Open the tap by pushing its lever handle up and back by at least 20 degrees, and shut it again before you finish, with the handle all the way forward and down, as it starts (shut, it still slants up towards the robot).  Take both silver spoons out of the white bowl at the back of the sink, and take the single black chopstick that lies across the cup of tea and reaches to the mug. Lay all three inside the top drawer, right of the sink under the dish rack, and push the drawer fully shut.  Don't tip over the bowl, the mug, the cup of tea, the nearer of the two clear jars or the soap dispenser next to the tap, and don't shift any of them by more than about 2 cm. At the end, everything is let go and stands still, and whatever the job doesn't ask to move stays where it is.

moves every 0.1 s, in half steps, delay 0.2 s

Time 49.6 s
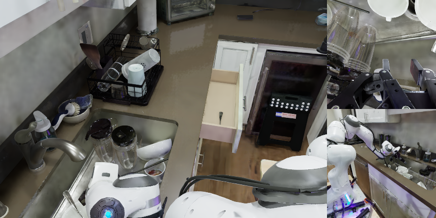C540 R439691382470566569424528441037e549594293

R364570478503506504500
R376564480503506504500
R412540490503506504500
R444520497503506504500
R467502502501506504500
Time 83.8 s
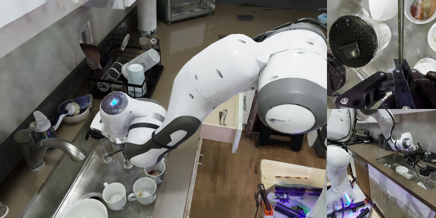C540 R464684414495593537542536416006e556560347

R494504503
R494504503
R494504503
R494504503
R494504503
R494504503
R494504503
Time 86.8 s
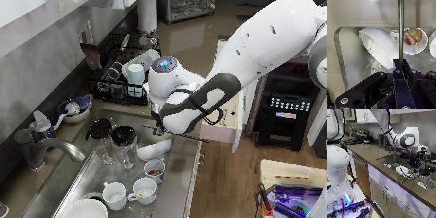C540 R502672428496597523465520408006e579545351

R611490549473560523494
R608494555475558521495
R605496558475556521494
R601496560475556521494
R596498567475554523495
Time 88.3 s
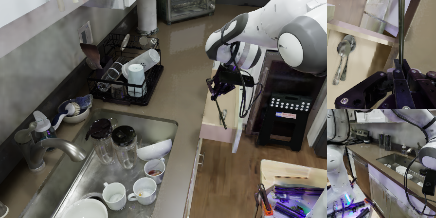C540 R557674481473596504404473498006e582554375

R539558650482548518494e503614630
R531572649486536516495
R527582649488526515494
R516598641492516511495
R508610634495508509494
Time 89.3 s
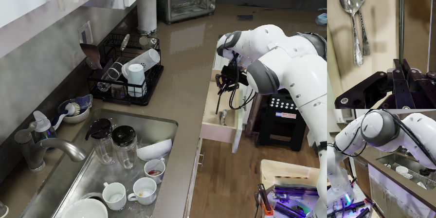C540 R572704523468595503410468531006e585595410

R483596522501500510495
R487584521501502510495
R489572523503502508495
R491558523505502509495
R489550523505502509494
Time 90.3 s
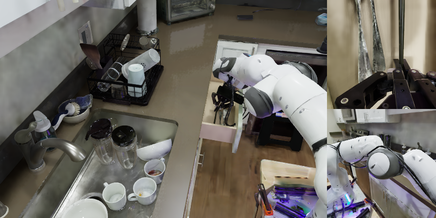C540 R571731524467594501410468530007e589617415

R492492515503504508500
R492496511501502506500
R495498505
hold
hold
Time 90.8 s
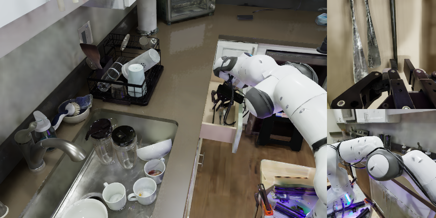C540 R570729527464593503412465531017e590618416

hold
hold
hold
hold
hold
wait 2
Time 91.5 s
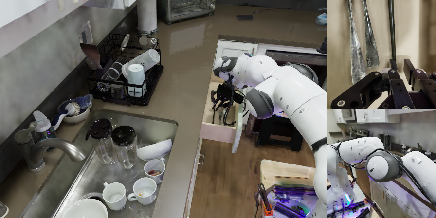C540 R570729527464593503412465531017e591619416

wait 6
R502468500
R502438500
R500402498
R499376494
R506360485
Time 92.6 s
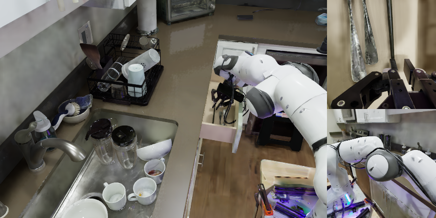C540 R570724528464593504412464530017e590615415

R513356476
R531356462497502496500
R547358452499502494500
R578396426504500484494
R602434402507498477494
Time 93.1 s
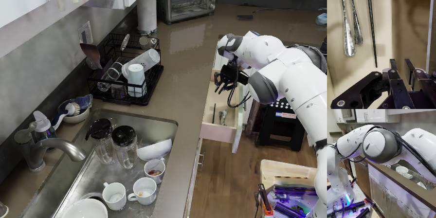C540 R573698530464593505412464530017e588599412

R618476382512496469490
R624504371517494466495e473362414
R619528364519492466492e478382418
R611540363518492468500
R578564379513492476495
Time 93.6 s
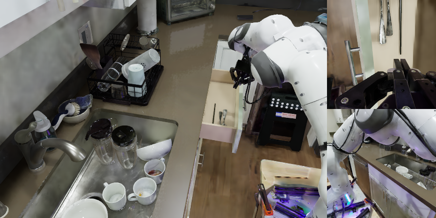C540 R595691519480597513407477529006e585581404

R547584401508492483500
R511582431505492491500
R487574458504494497500
R474550480506494501499
R470534496508496503499
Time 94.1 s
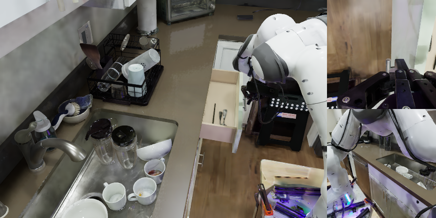C540 R604704504490598516405486526001e582575400

R469520504508496503499
R469514508507496505499
R464512511509496509499
R452514516510496515499
R426520523516496530499
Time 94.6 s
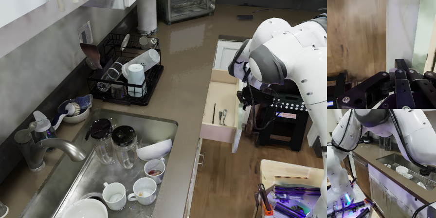C540 R600708503487598518405483526001e582577401

R404526528519498541499
R385528531523498552499
R377528532525498556499
R375530532525498558499
R375532532525498558499
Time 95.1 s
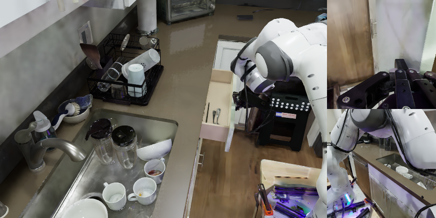C540 R585713507461587529415454525001e589579405

R379536530523498557499
R385538529523498555499e551566543
R394536526519498543499e533564537
R400530525514500530499
R416524521508498515499
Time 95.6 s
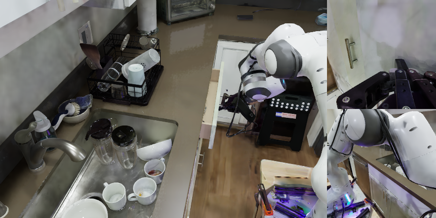C540 R568716511436566538435426518001e596584409

R427516517505498507499
R436512512
R444512509
R449512507
R451514506
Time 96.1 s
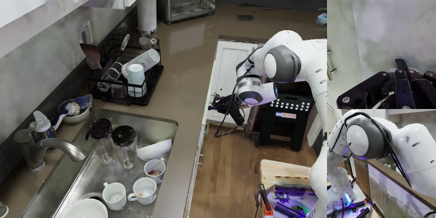C540 R557717515430559540441421515001e598590412

R451514506
R449514505
R451512504
R451512504
R451512502
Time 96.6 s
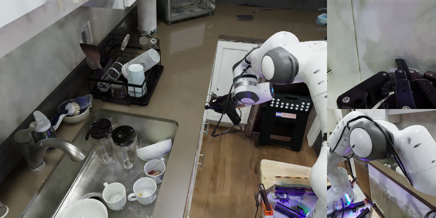C540 R555717516431560540440421515001e596591412

R451512502
R451512502
R451512502
R452512500
R452512500
R471496492498500498516
R490482487497500496516
R517458476497500492540
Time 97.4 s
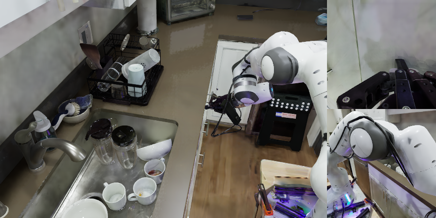C540 R555718516431560540440422515005e596590412

R543434463495500489530
R569416449494498485540
R593412434492498483540
R592422427490498483540
R582434426490500485540
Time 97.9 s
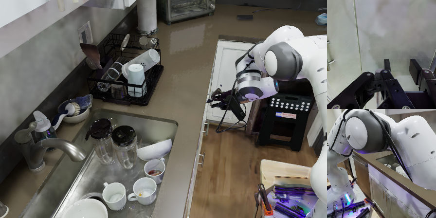C540 R564708516434563541436424515044e598584409

R549460434491498489534
R524482443493498493525
R505498450493498495515
R500506458493498495506
R499508464495496495500
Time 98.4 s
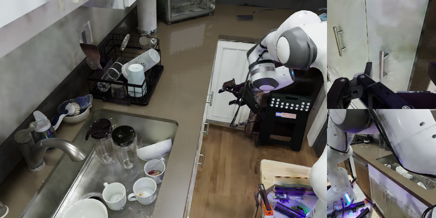C540 R574699512438567541433428516088e600573404

R498504467495496495500
R497500473495498495500
R496498481
R497496492
hold
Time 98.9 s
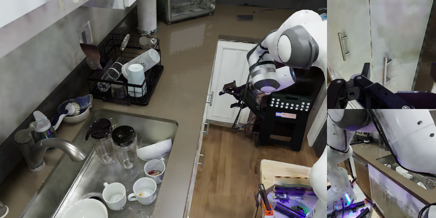C540 R574700507438569538432429517088e600572403

R504502503
R503504504
R503506504
R501504504
R501504504
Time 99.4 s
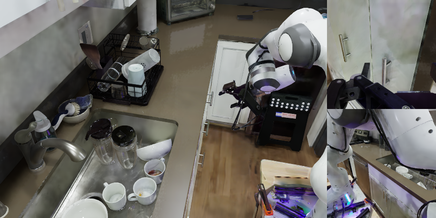C540 R574700507439570538431430518088e600571402

R499504504
R499504504
R499504504
R499504504
R499504504
R501504504
R501504504
R501504504
R501504504
R501502504
R501502504
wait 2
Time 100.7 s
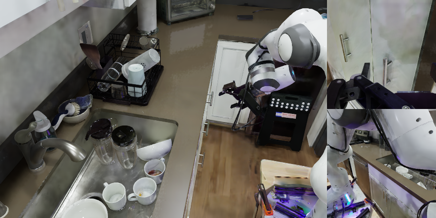C540 R574700507439570538431430518088e600571402

hold
hold
hold
hold
hold
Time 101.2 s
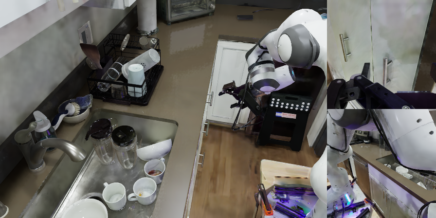C540 R574700507439570538431430518088e600571403

hold
hold
hold
hold
hold
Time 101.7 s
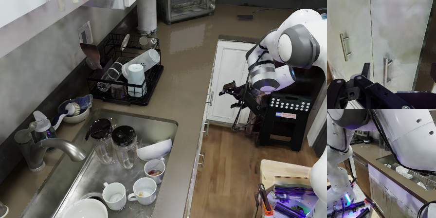C540 R574700507439570538431430518088e600571403

hold
hold
hold
hold
hold
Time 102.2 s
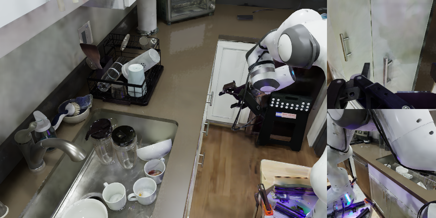C540 R574700507439570538431430518088e600571403

done
